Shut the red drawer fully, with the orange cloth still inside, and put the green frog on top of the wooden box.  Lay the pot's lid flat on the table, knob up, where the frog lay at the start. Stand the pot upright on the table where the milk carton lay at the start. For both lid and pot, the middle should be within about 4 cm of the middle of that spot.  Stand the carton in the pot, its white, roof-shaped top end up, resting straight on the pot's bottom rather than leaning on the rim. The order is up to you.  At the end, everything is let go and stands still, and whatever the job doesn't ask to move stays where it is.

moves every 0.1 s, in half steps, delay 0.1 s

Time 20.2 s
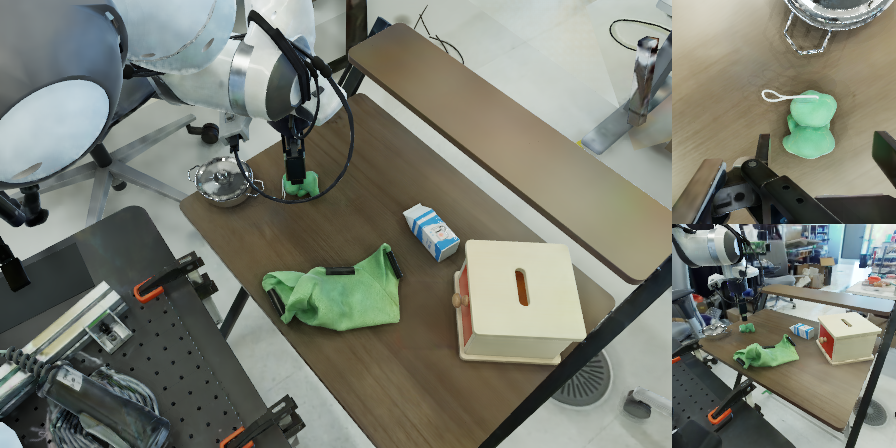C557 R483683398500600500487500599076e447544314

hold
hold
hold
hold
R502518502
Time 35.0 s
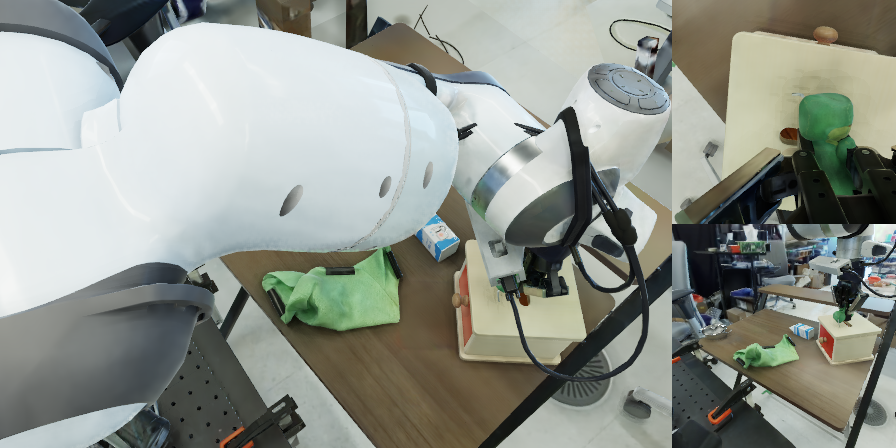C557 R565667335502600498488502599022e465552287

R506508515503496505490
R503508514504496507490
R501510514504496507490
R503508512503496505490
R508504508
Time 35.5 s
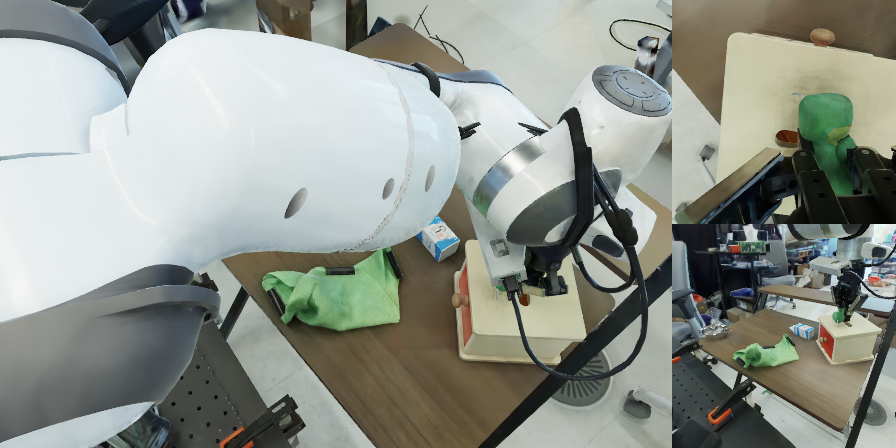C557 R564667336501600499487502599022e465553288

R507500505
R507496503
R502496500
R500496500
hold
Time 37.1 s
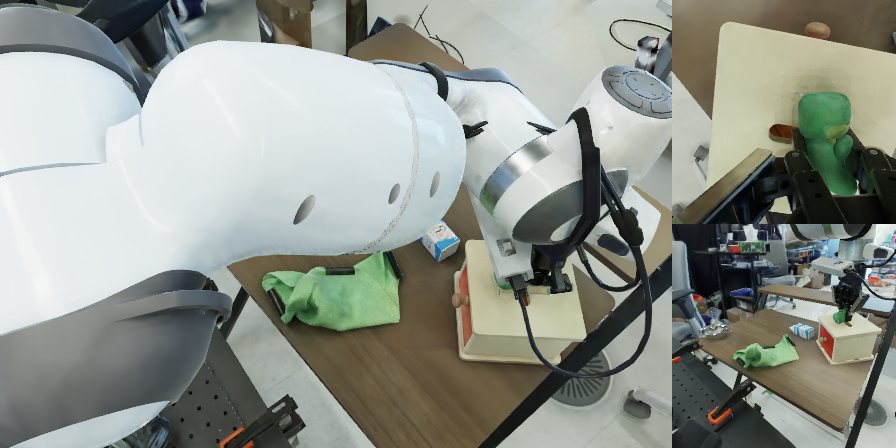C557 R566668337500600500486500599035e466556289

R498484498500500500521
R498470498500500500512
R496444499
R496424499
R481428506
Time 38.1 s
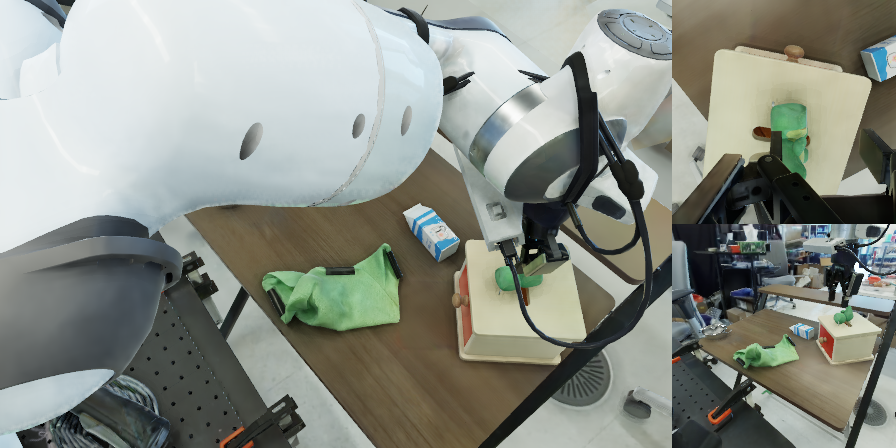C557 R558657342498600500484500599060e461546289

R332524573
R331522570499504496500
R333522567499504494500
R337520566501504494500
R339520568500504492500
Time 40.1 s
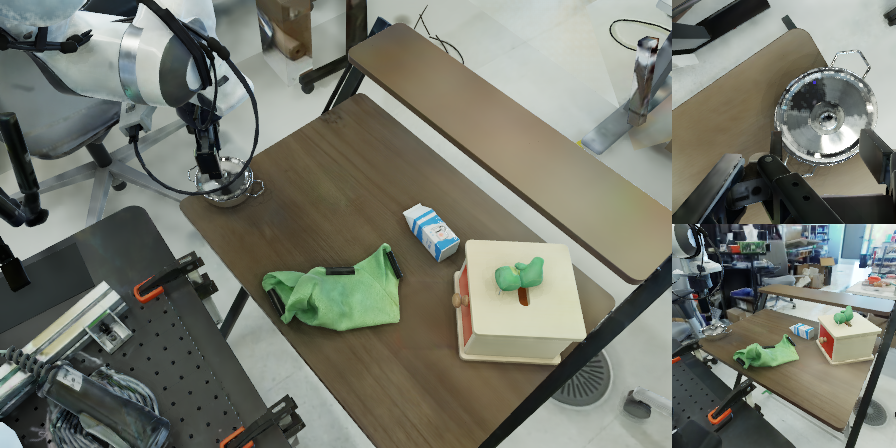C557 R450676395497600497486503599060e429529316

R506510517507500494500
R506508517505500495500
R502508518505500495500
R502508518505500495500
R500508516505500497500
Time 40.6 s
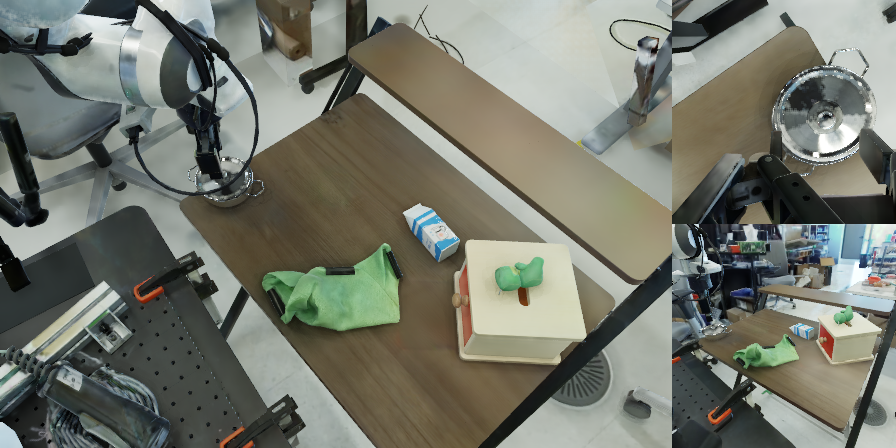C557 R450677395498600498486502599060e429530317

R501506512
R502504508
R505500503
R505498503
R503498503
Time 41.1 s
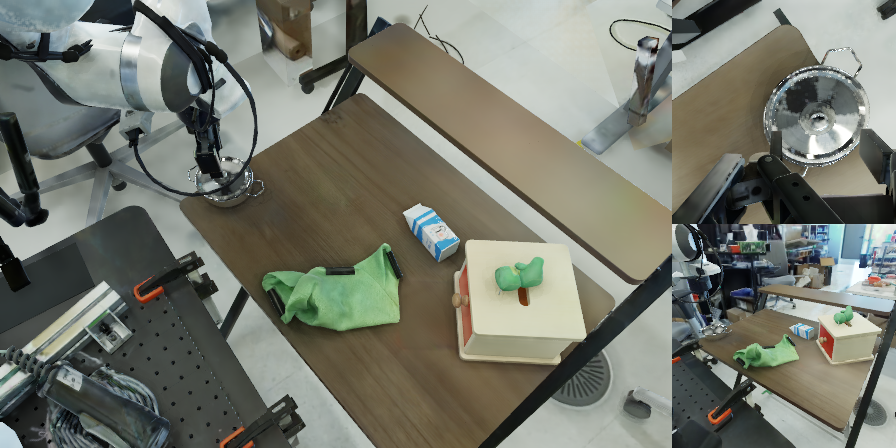C557 R450678397500600500486500599060e429531317

hold
hold
hold
hold
hold
R498514500498500500482
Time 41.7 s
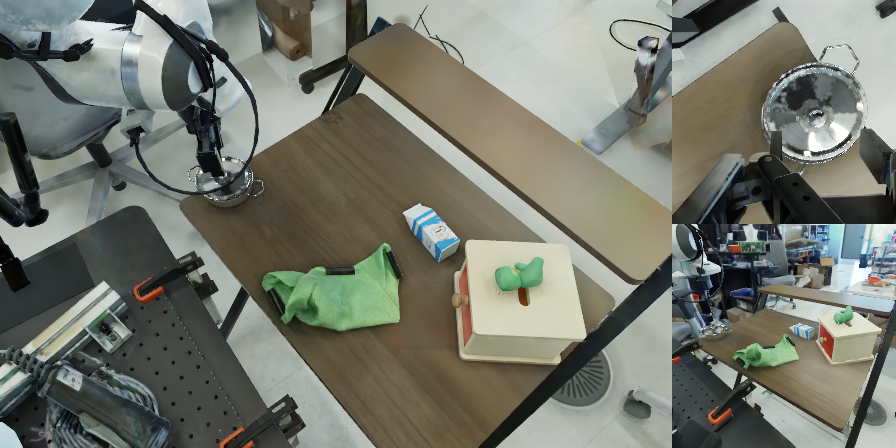C557 R450678397500600500486500599060e430531318

R498528500498500500482
R498548502500500500485
R501562504500500500494
R501558506
R502548508
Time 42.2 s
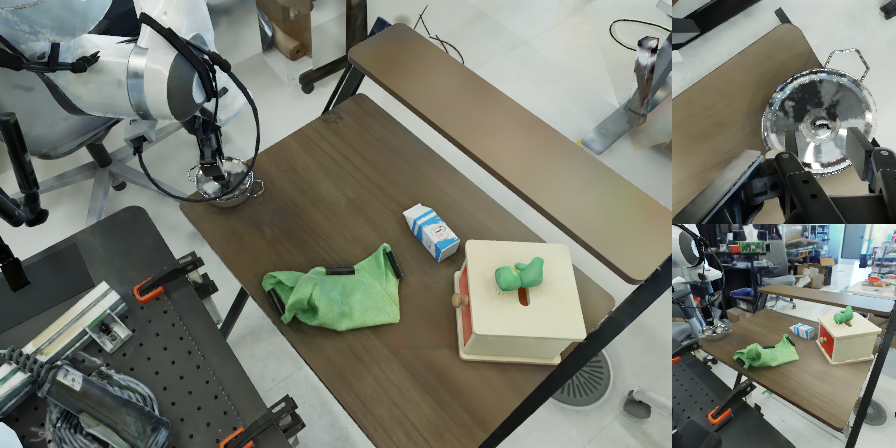C557 R450684397500600499486501599042e431534320

R502528510
R504512509
R504502507
R503498503
hold
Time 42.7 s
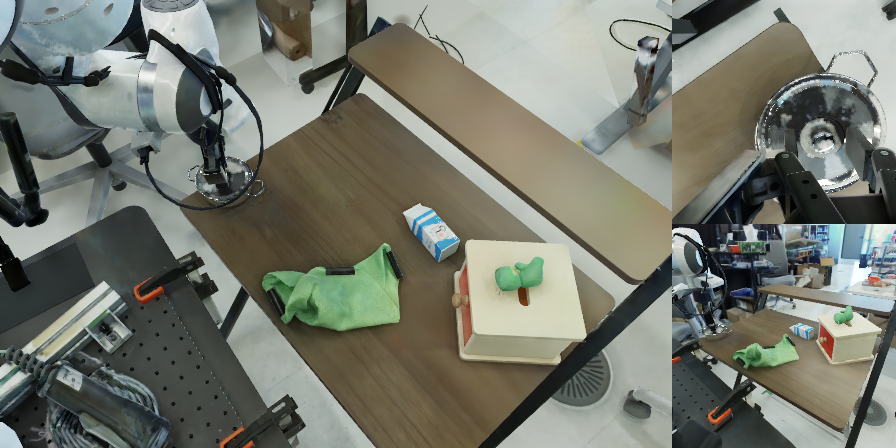C557 R450689398499600499486501599042e432538323

hold
hold
hold
R499500496500500500460
R499500496500500500460
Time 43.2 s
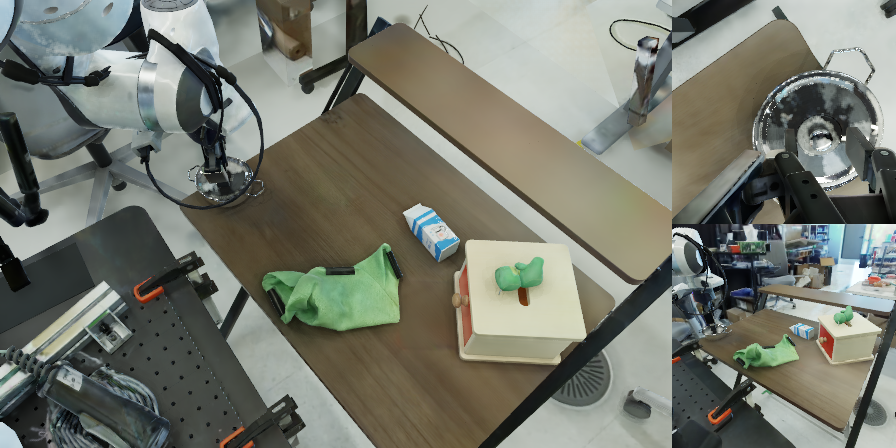C557 R450688398500600499486500599040e432538323

R497500497500500500461
R497500497500500500470
R497500497500500500479
R497500497500500500483
R499486496500500500483
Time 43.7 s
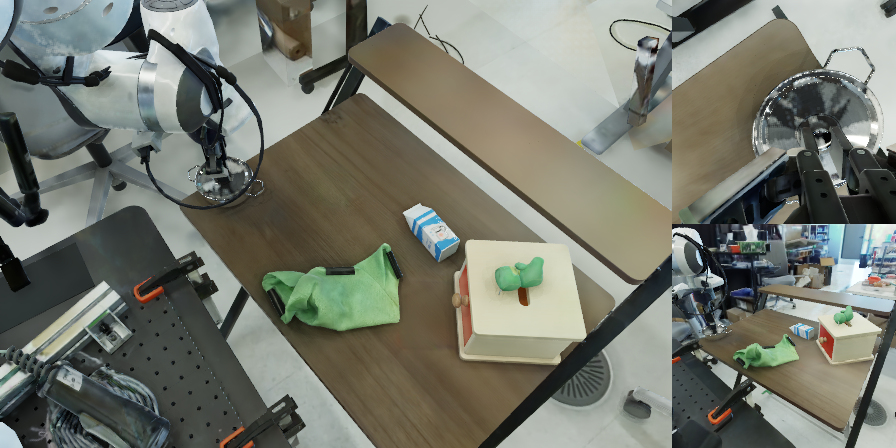C557 R450688398500600500486500599017e432537323

R499470496500500500483
R532444497
R565418497
R615414492
R652422490
R660464492495496505490
R651504498495496507490
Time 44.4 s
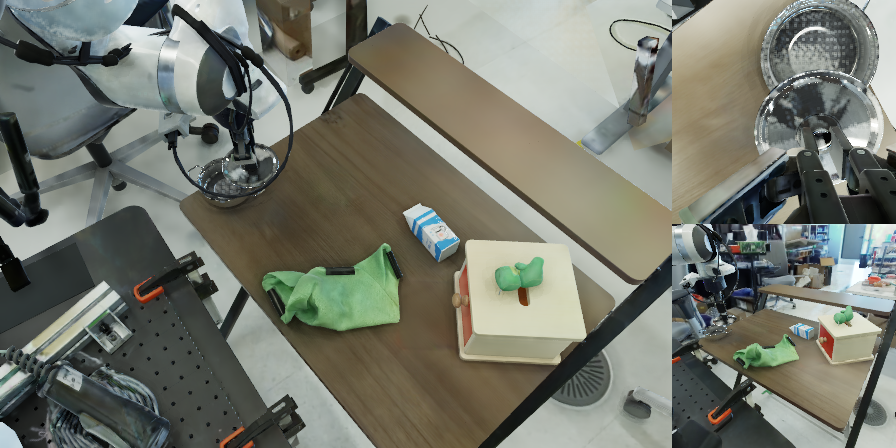C557 R468678398504600501487500599017e434535318

R600554506496496509490
R556594512498496511490
R520604516498496511490
R506596519500496508490
R507570521501496506490
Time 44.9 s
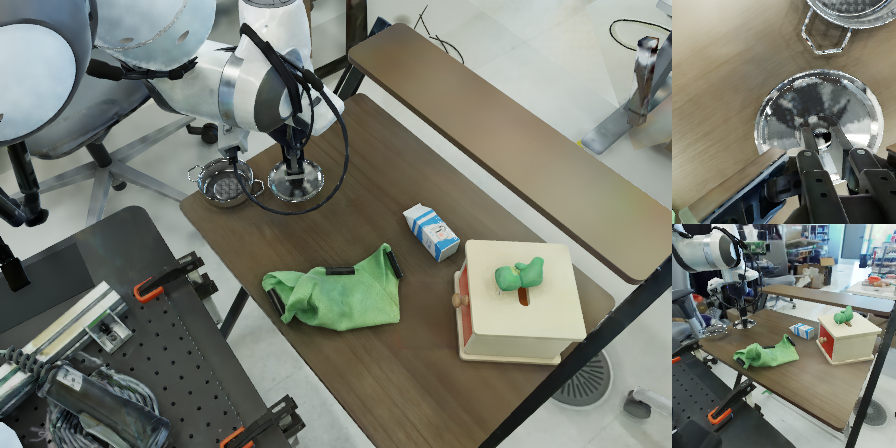C557 R483687395502600499487501599017e443543319

R511546520
R513522520
R514508517
R514500515
R511500512
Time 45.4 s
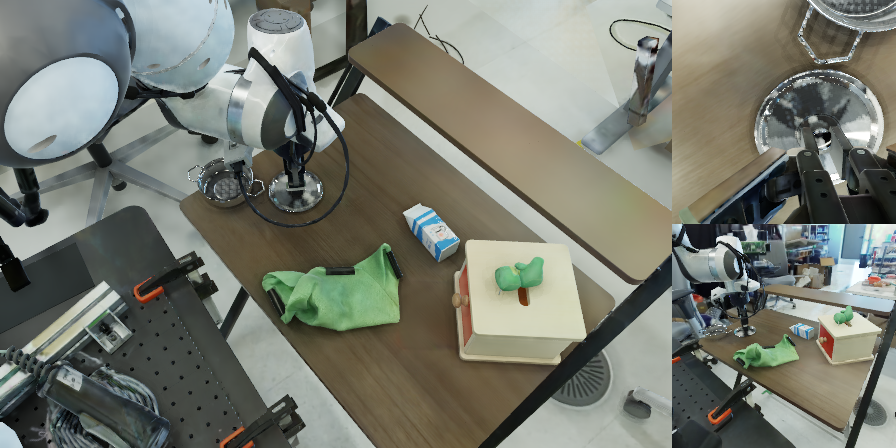C557 R483695396500600499487501599017e445549321

R508502508
R503504503
hold
hold
R497498497
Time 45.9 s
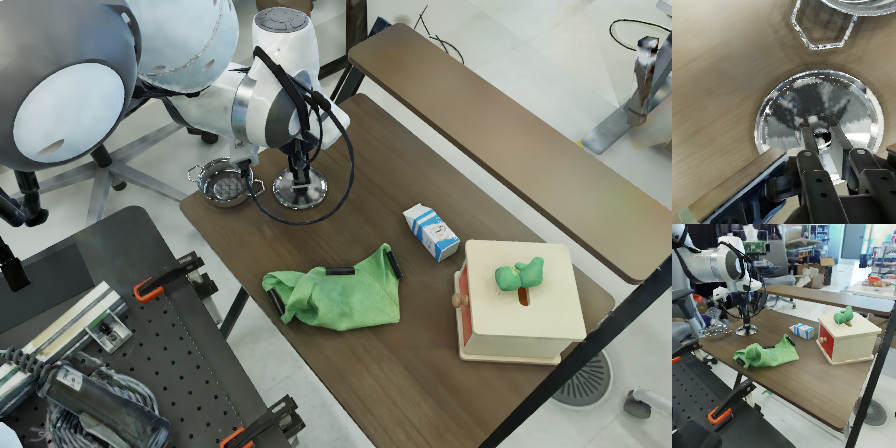C557 R485695398500600500485500599017e445551322

R497496497
R497496497
R497496497
R498496498
R498496498
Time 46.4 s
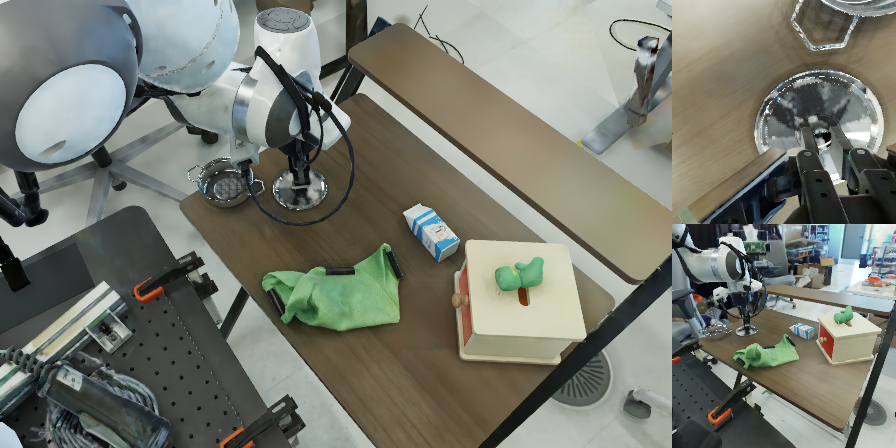C557 R485695398500600500485500599017e445551322

R498496500
hold
R498496498500500500521
R500496498500500500521
R500496498500500500521
R500496498500500500513
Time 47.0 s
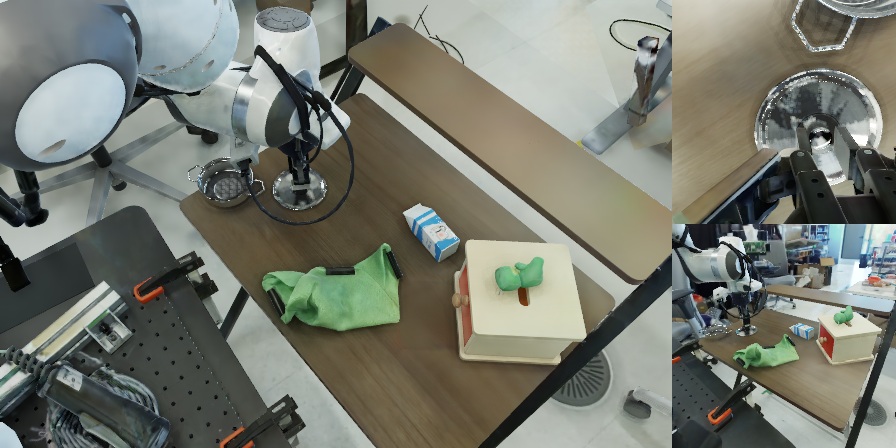C557 R484695398500600499485500599029e445551322

R500484498
R498474498
R484456493
R468444487
R428432471
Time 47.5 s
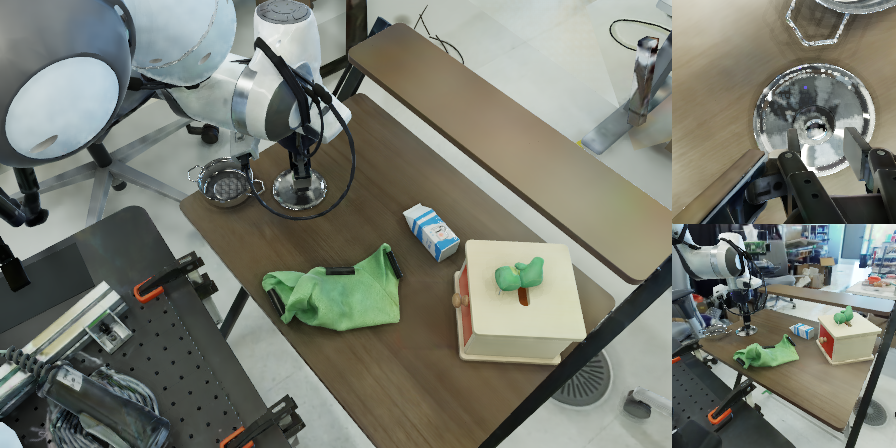C557 R485692399500600500485500599038e444548321

R395424454
R365436439
R349450432
R360474436
R378490444
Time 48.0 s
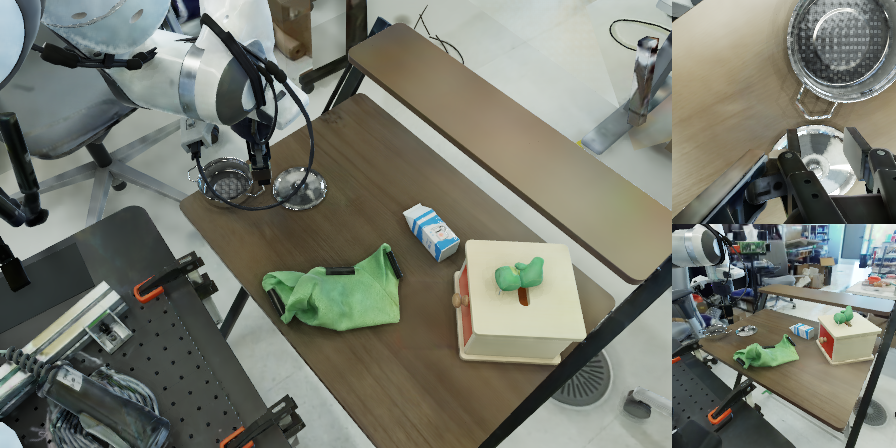C557 R466682393499600497483502599038e436536318

R416498456505502497500
R447502467505502497500
R477500481505502497500
R493498489505504495500
R501496496507504494500
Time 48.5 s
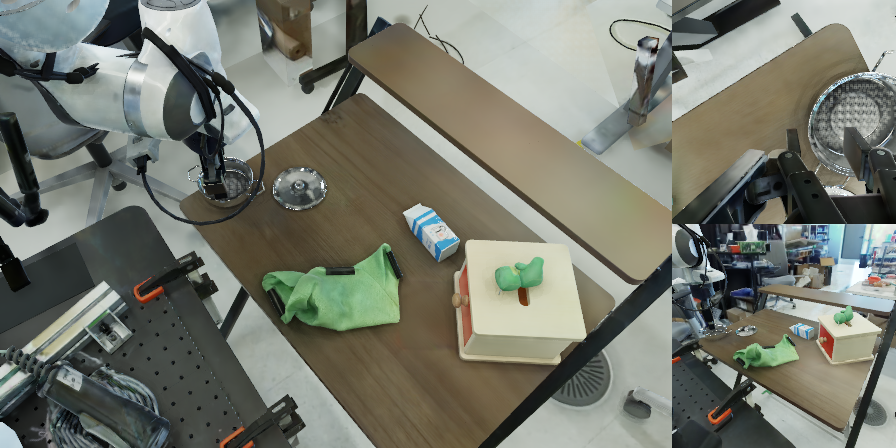C557 R452682387498600496483503598038e430530316

R502496500507502494500
R500496500507502494500
R500496500507502496500
R500498500505502497500
hold
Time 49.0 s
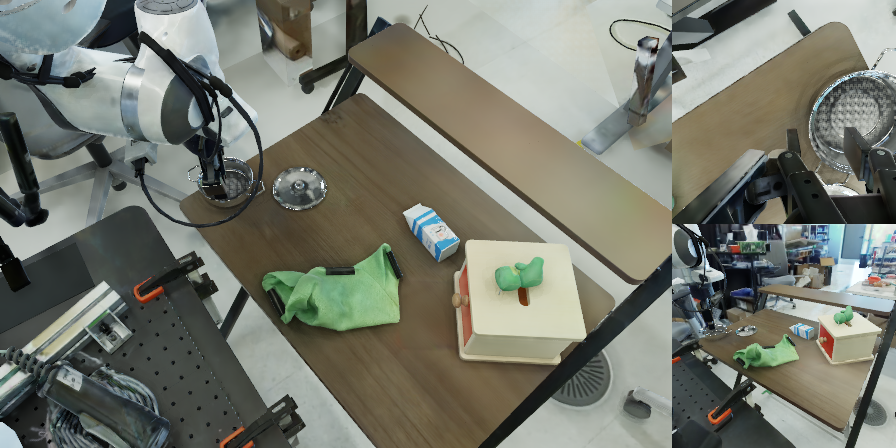C557 R452682387499600499484501599038e430529316

hold
hold
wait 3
R500518500
R502536500
R502560500
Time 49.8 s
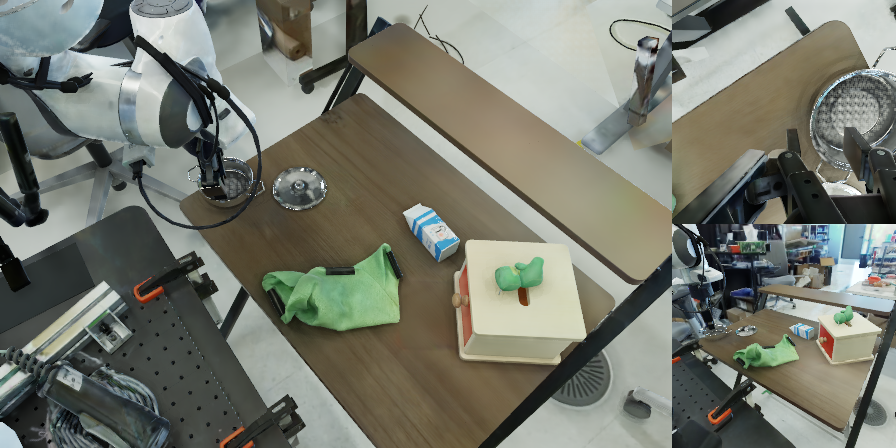C557 R452682386500600500485500599038e430529316

R502582502
R501582506
R502574510
R506552515
R506534519
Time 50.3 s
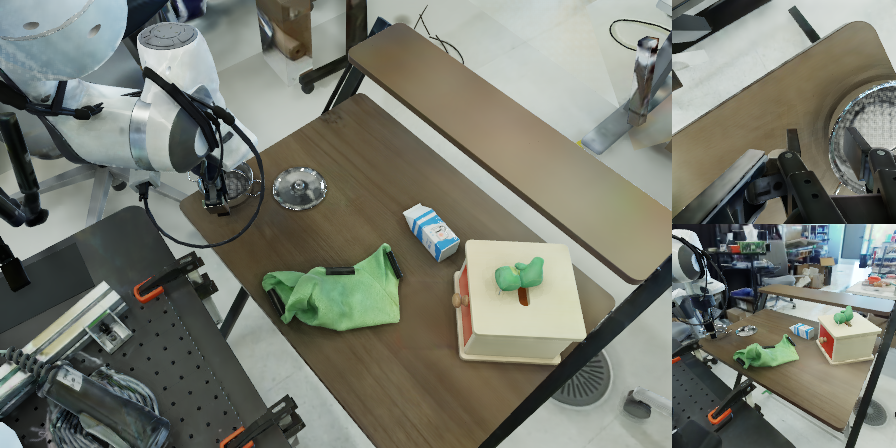C557 R452691384500600500485500599038e431534320

R506522519
R506516517
R506516515
R505518513
R505518511
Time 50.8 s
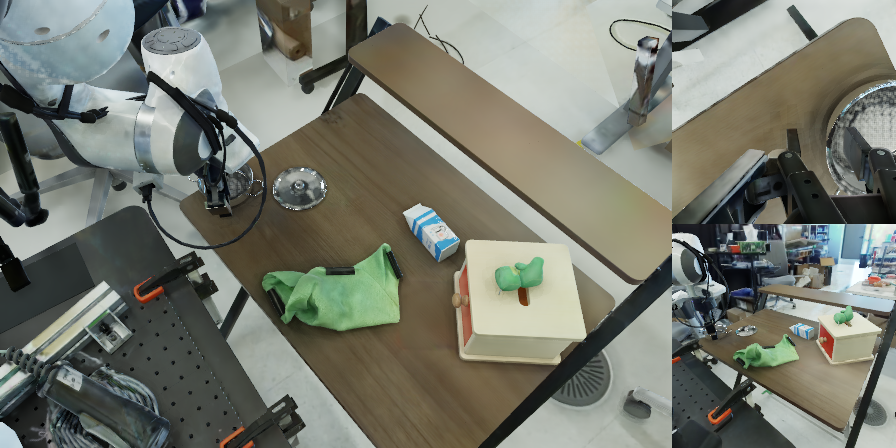C557 R452693385500600500485500599038e432536321

R504514507
R501508504
hold
hold
R500496498
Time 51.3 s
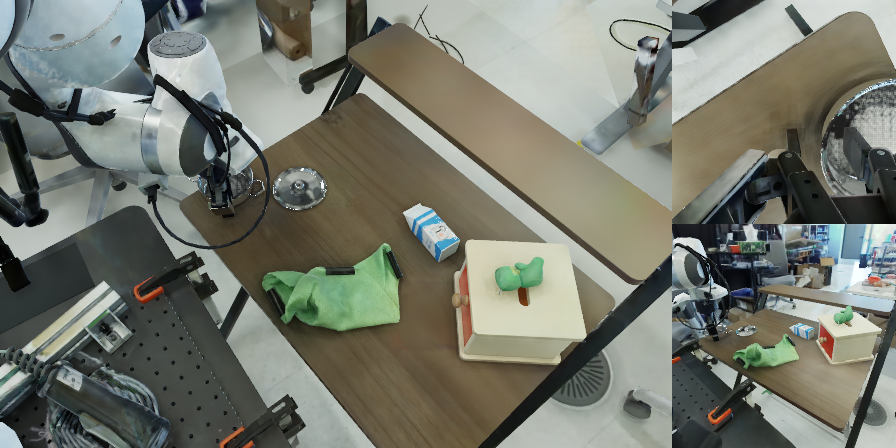C557 R453695386499600500485500599038e433538323

R500496498
R499496496
R499496496
R499496496
R499496496
R499496496
R499496496
R499496496498500498462
R499496496498500498462
R499496496498498500465
R499496496498498500474
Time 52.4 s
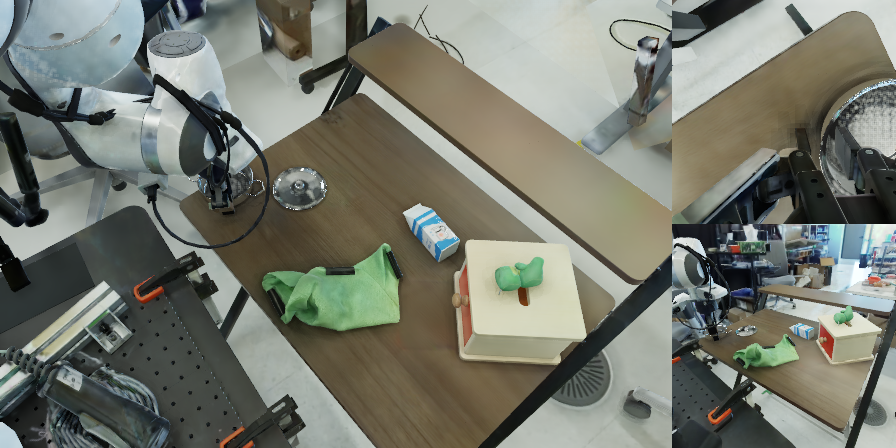C557 R453695386500600500485500599022e433538323

R501496496498500500483
R500498498500500500492
R497486497500500500493
R498472498500500500493
R498448498
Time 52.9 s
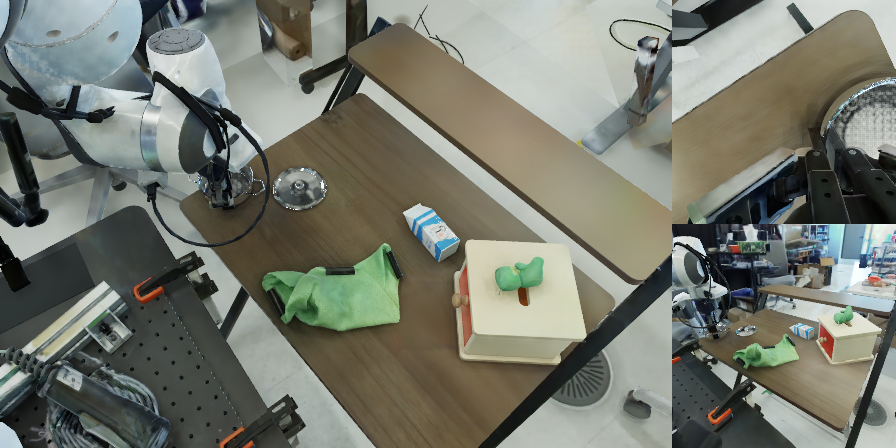C557 R453694386500600499485501599008e432537322

R496428499500498502493
R504426483500496502493
R515432466503496503493
R543438427503492503493
R565442397501490506493
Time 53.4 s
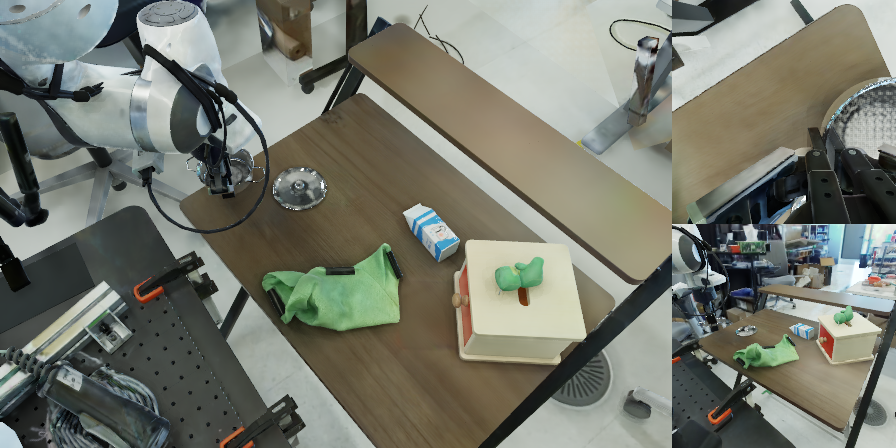C557 R455685386502600498483502599007e430531318

R582444373501488506493
R591442362503488505493
R591442360503486505493
R589442361503486503493
R588448363505486503493
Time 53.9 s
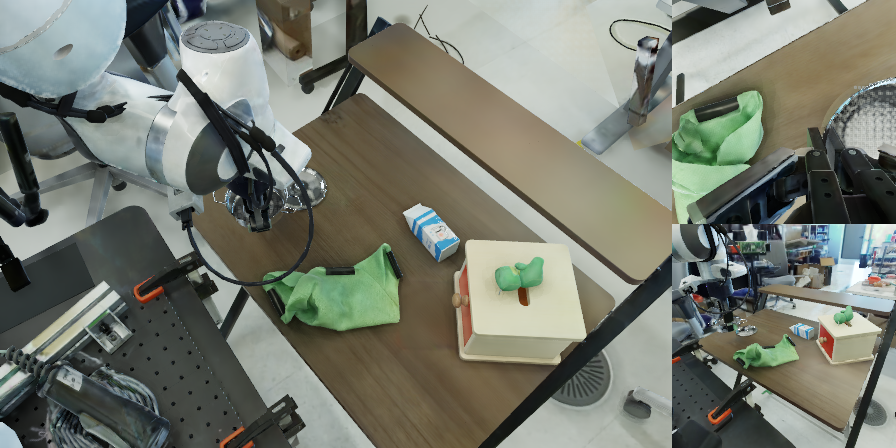C557 R472676364501600498478503597007e433523302

R588454367505486503493
R589464369505484503493
R593474370505484503493
R596484371505484503493
R598492373504484501493
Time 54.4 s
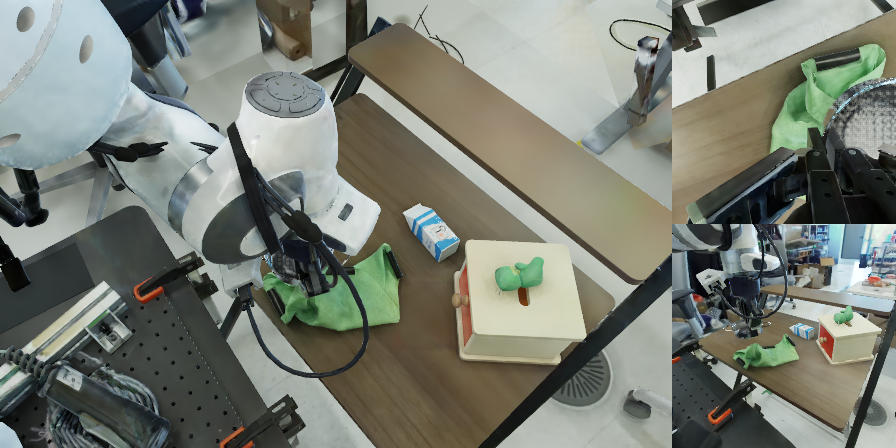C557 R493669333500600497469503595007e433518287

R602502374504484501493
R609510374504486501493
R615522377506486501493
R620534378507486503493
R621548384507486503493
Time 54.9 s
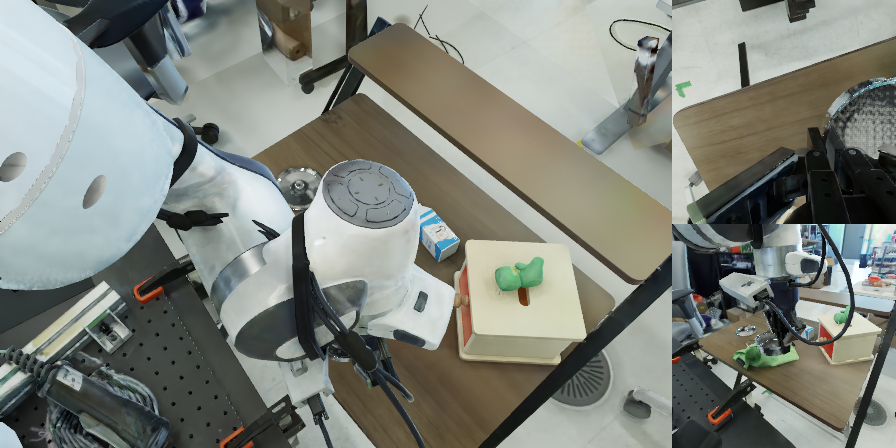C557 R510668306501600497461503592007e437519277

R620558388507486503493
R605566412507486503493
R589574432507486503493
R564588467506488501493
R543598492506490501493
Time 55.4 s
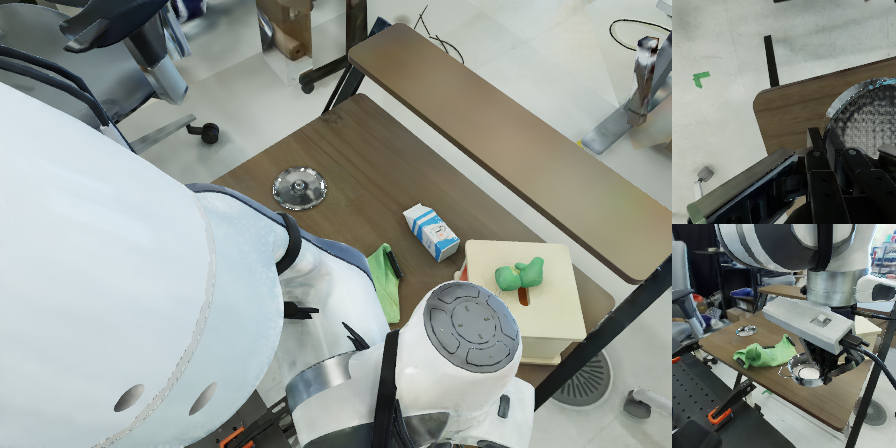C557 R526676284500600497455503589007e448527269

R532598505506492499493
R531592509505494497493
R532576507505496495493
R532560505503496493493
R532540505503496493493
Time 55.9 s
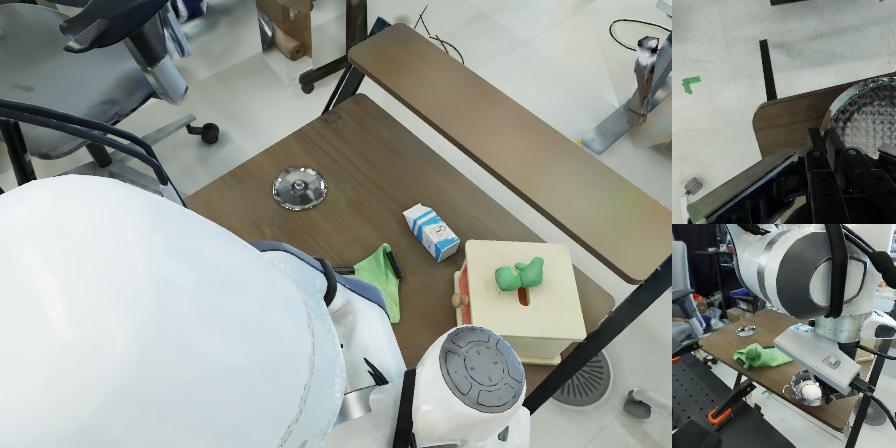C557 R526690283496600498453500588007e456536268

R532526505502496491493
R530518505502496491493
R528514504502496491493
R525514502503498493493
R525516502503498493493
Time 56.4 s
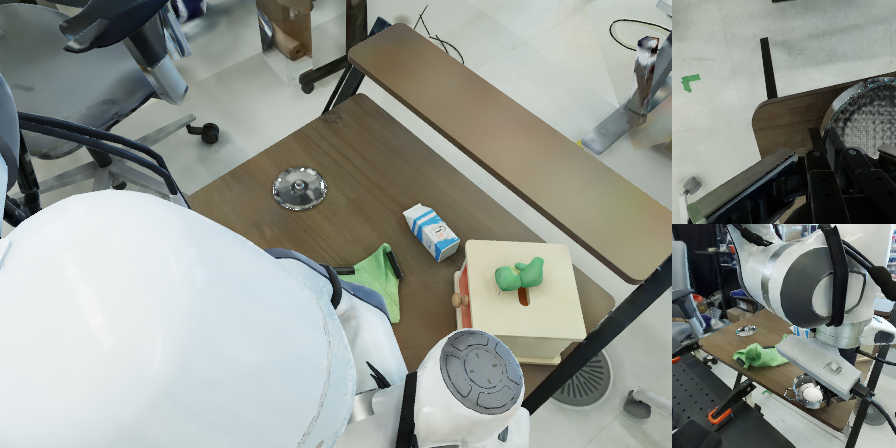C557 R528692284497600498452500588007e458538269

R521516501503498495493
R515514501
R507508503
R502502502
hold
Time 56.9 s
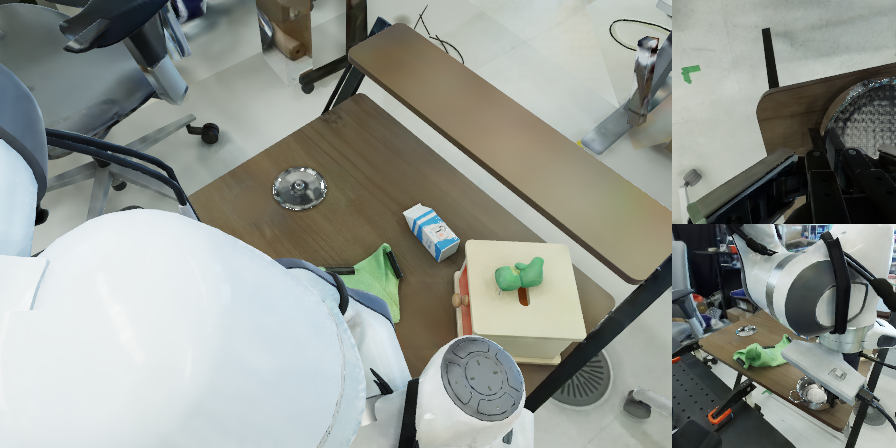C557 R530694284500600499451500587007e460540269

hold
hold
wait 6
R498498500500500500531
R498496500500500500531
R498496500500500500529
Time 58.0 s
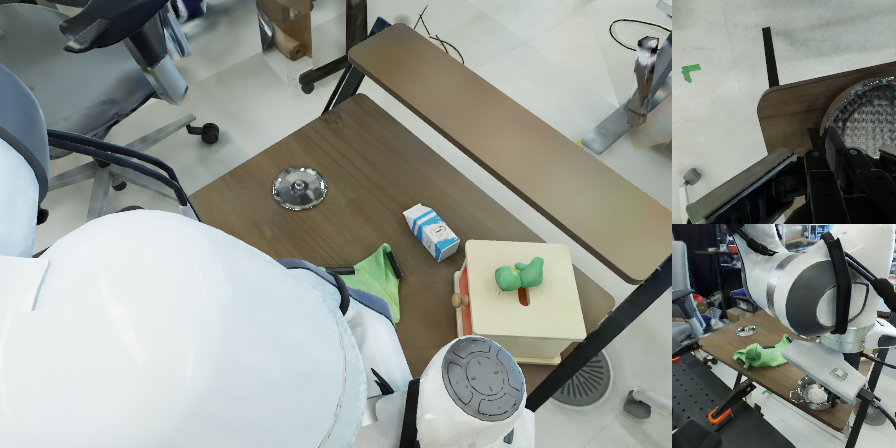C557 R531694284500600499451501587013e460540269

R498496500500500500520
R498482500500500500512
R496470501
R498452525499510496500
R494438546498520492500
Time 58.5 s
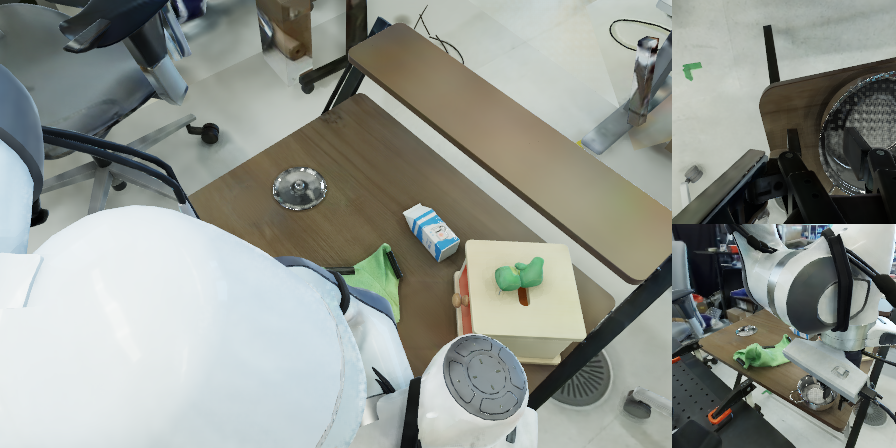C557 R532693284501600499451501587038e459539270

R493438596496542484500
R493442637493560477500
R491452666491572469500
R490460681490578467500
R494468680490580465500
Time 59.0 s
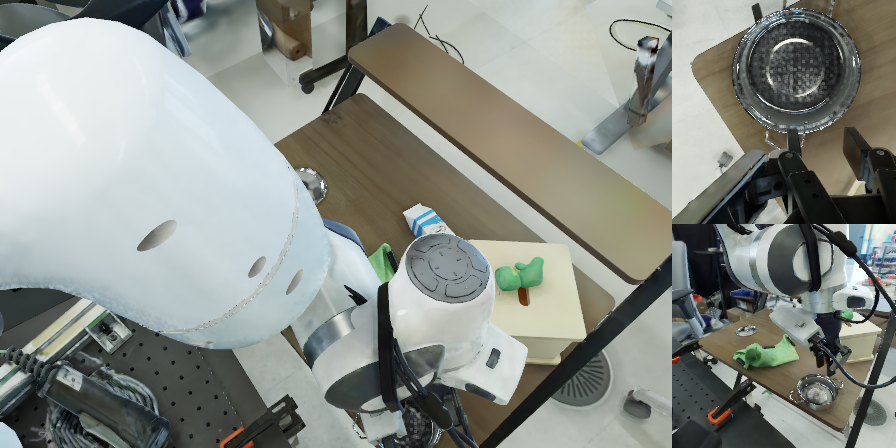C557 R533683305512599495479507598038e452534285

R503474672490582463500
R515484665489584461500
R525496663487584462500
R531512663485584462500
R537520668483584461500
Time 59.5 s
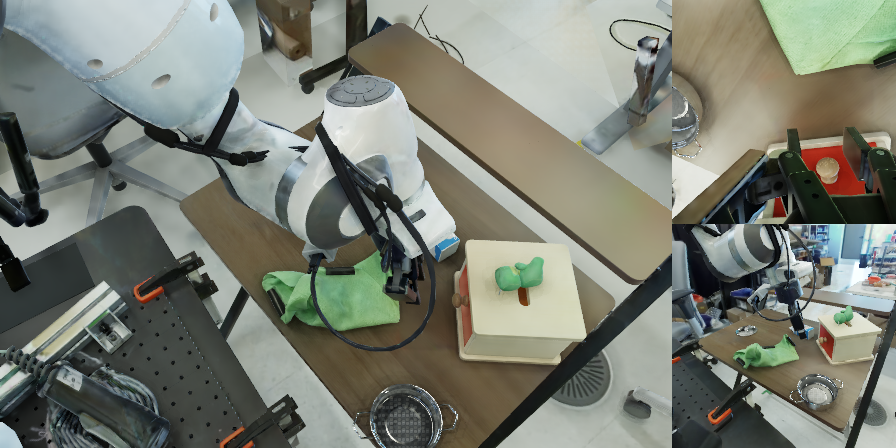C557 R530677340526595481531510594038e437537317

R540526667483582461500
R542530665483578461500
R543530644484566465500
R543530624485558469500
R539530588486542475500
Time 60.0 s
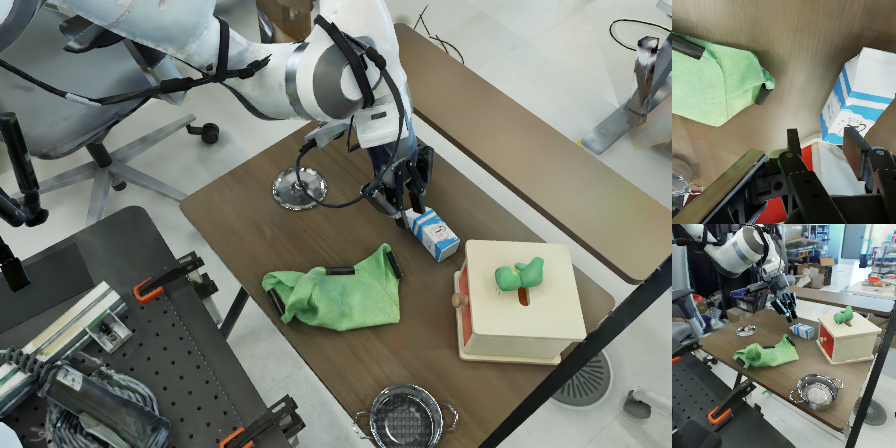C557 R531678370529588461573505568038e429556337

R533526562489530480500
R526524535491518486500
R520518516494512491500
R515514505495508495500
R510510500495506497500
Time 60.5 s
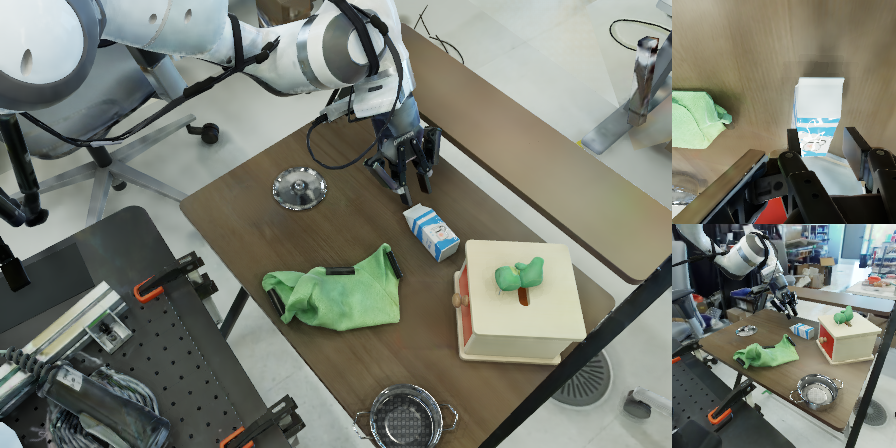C557 R535680380531583454582501557038e431573342

R506508499495506497500
R502508500495506497500
R500508500
R500508502
R500504500
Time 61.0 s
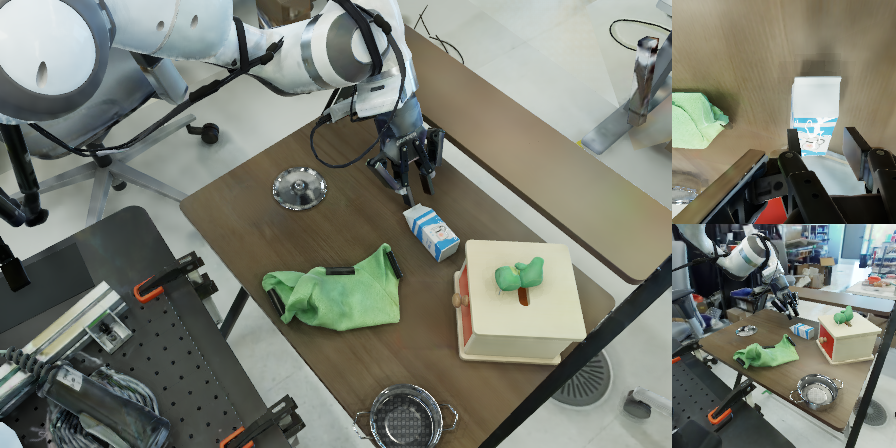C557 R535681380531582452584501555038e432575342

hold
hold
R500496498
hold
hold
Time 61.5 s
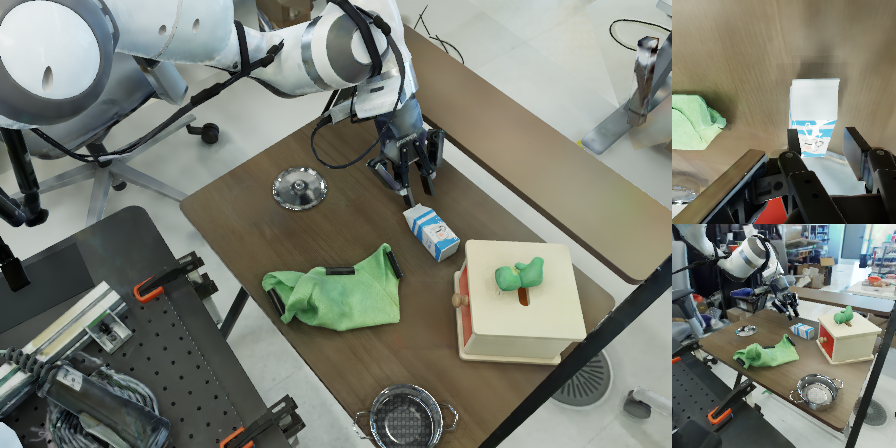C557 R536682380531582451584500554038e432577342

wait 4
R501508494500500502530
R504518489500500502530
R513540476500500502527
R521562466500500502519
R523570466500500502510
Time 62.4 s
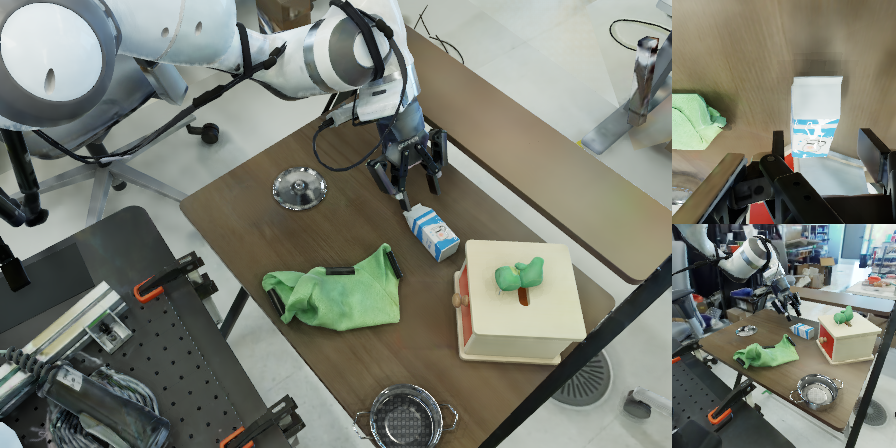C557 R537683378530581450585501553062e433578342

R524570472
R524558486
R520544499506496499500
R515528511506494499500
R512520516506494499500
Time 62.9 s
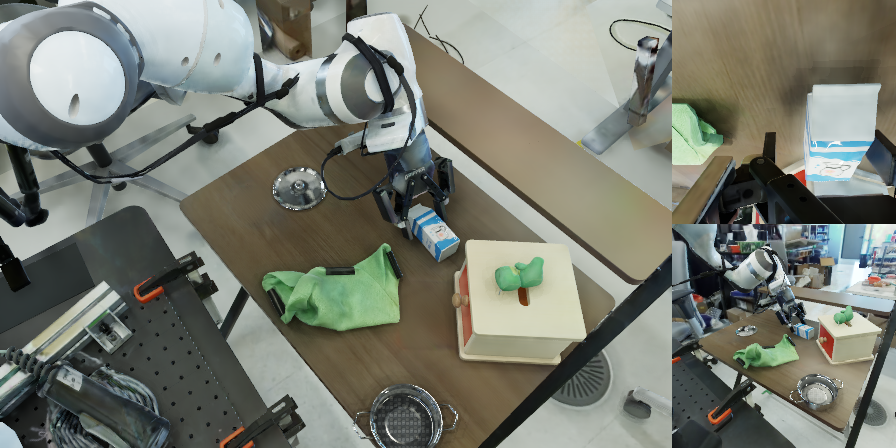C557 R539692371528581449586503552068e436582340

R510514518506496499500
R510514516506496499500
R509514514506496499500
R509516512504496499500
R509514510
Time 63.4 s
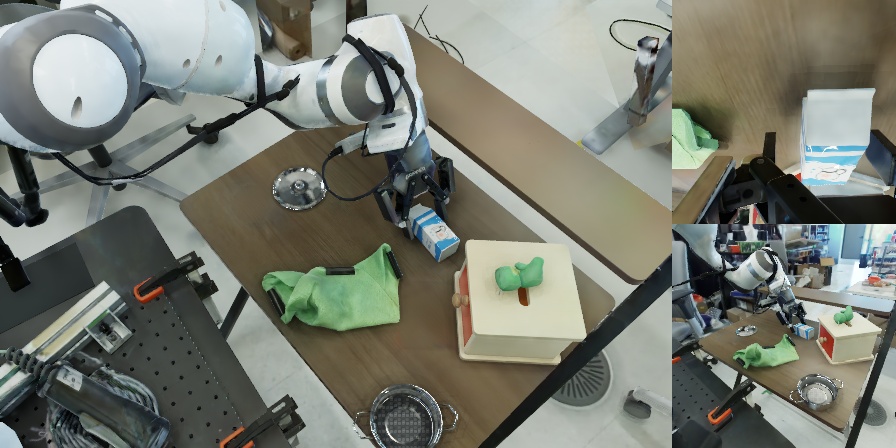C557 R540693372529582450585502552068e436583340

R506510507
R505506505
hold
hold
hold
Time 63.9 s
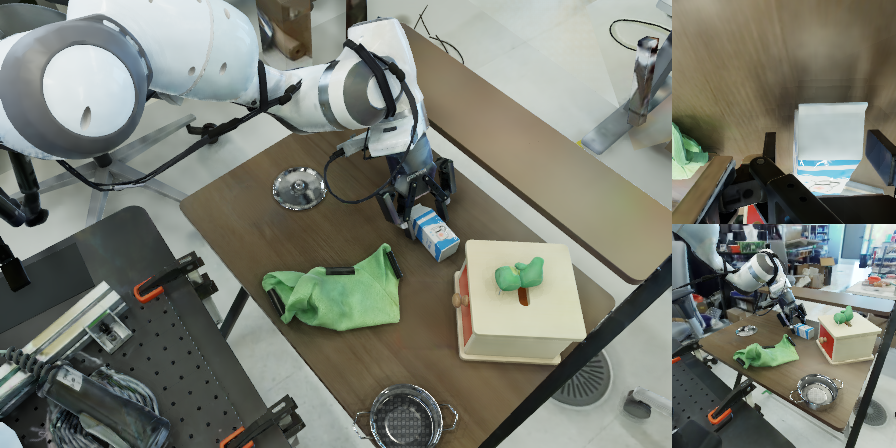C557 R540695373530582451585501553068e437585340

hold
R500498498
R499498496
R499498496
R499498496
R499498496
R497498497
R497498497500500500460
R497498497500500500460
R498498498500500500460
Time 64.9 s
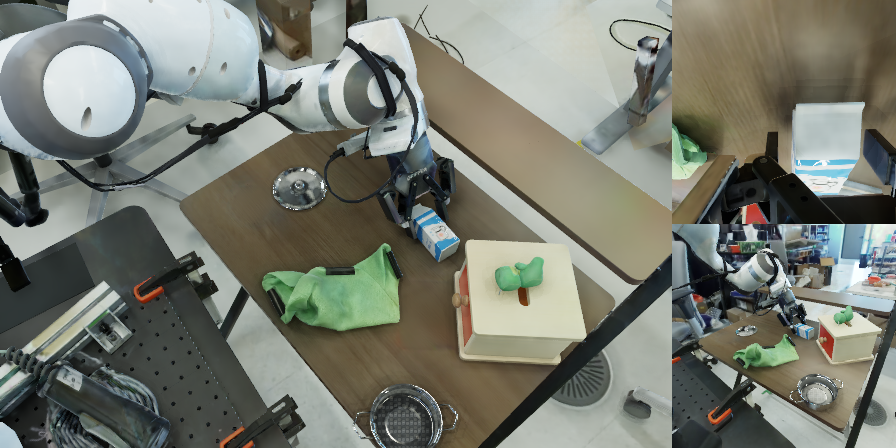C557 R541694373530582451585501553060e437585340

R497498497500500500460
R497498497500500500460
R498498498500500500461
R497484497500500500463
R497468497500500500463
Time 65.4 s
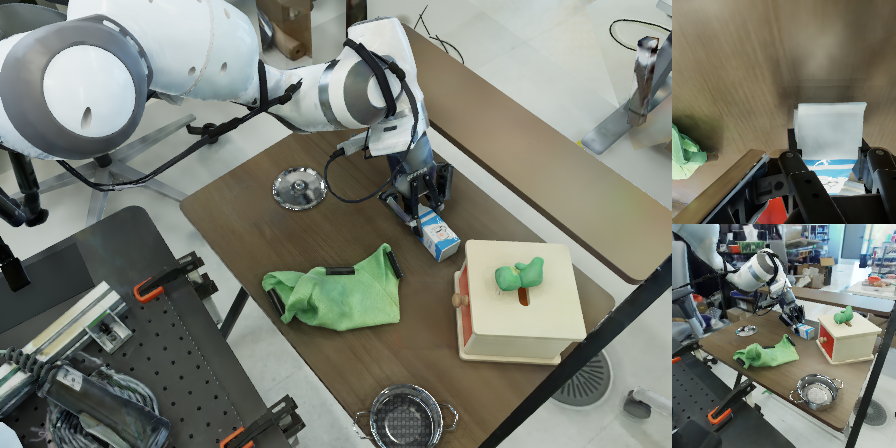C557 R541694373530582451585501553037e437583340

R474442485511496512463
R449416475523494521490
R424410446539490536490
R402410420550490550490
R398426378559490562490
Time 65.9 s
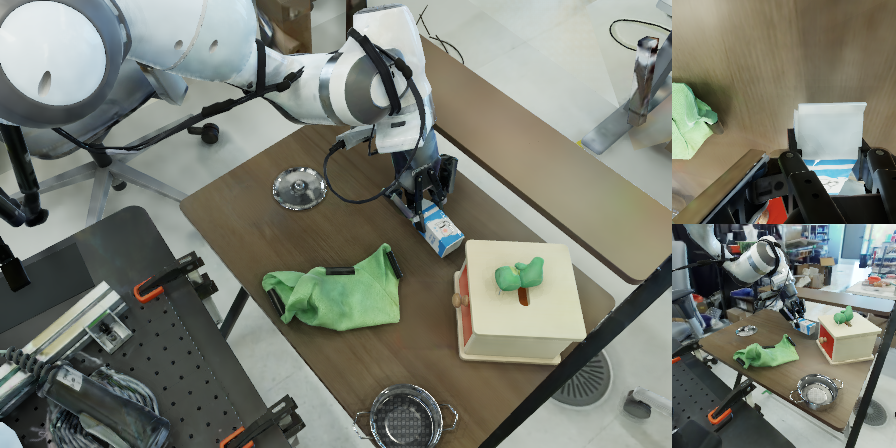C557 R540685371526589462581501558037e437569336

R401446338563490570490
R421462317569488568490
R444460320572488562490
R463456328573488557490
R470456334571488558490
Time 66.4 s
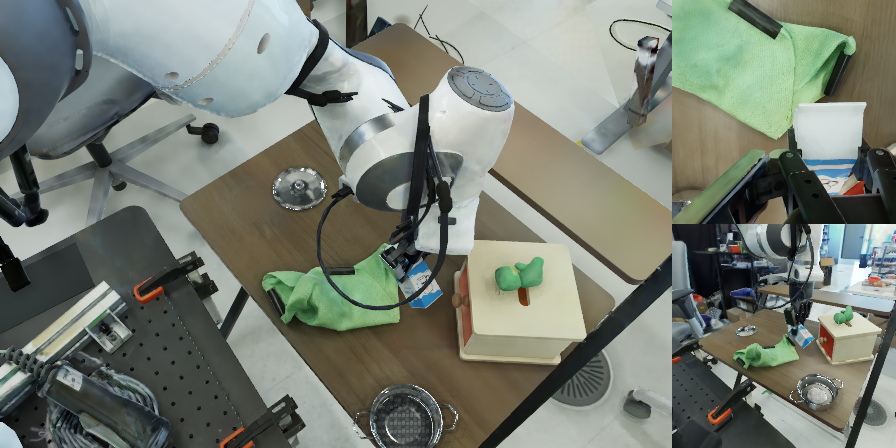C557 R527678342487599499573510567037e448542310

R475460348569488558490
R484466358569490558490
R499476371566490555490
R513488378564492553490
R526522398554492547490
